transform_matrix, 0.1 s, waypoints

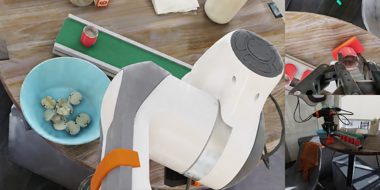R 497 -263 61, -2 0 -100, -8 100 1, 30. Camera 298 0 711, 40 -34 -85, -14 -94 31
matrix: -0.997 -0.077 -0.021 0.497 -0.077 0.997 0.004 -0.263 0.020 0.006 -1.000 0.061; gripper: 0.030

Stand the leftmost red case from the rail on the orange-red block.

matrix: -0.997 -0.071 -0.009 0.493 -0.071 0.997 0.000 -0.260 0.009 0.001 -1.000 0.063; gripper: 0.000
